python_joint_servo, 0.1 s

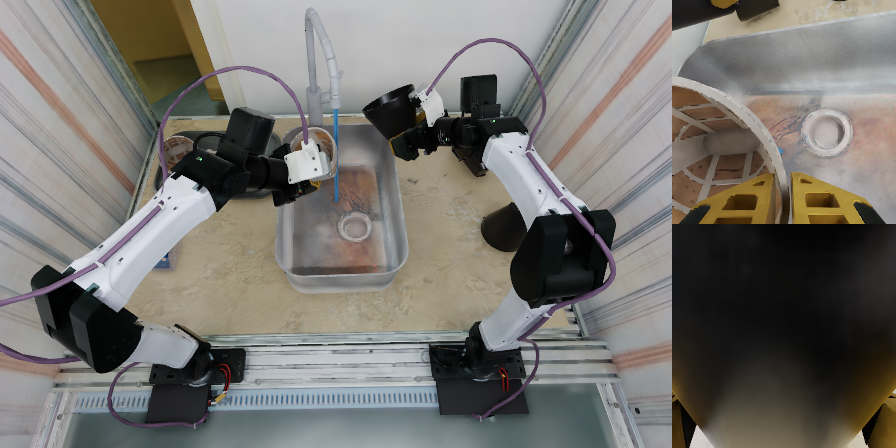R joints 6 98 86 -29 -37 -24, 453 -158 255, 53 65 -54, 74 -67 -7, 82. L joints -31 83 79 -39 22 45, 314 41 272, 37 -66 -65, -92 -19 -34, 3. Camera -119 0 849, 49 0 -87, -1 -100 -1
right.servo_j([0.109, 1.713, 1.495, -0.513, -0.638, -0.421])
right.gripper.move(0.082)
left.servo_j([-0.541, 1.457, 1.381, -0.689, 0.392, 0.784])
left.gripper.move(0.003)

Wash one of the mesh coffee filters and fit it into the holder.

right.servo_j([0.185, 1.727, 1.434, -0.422, -0.658, -0.487])
right.gripper.move(0.040)
left.servo_j([-0.572, 1.234, 1.319, -0.858, 0.351, 0.802])
left.gripper.move(0.000)
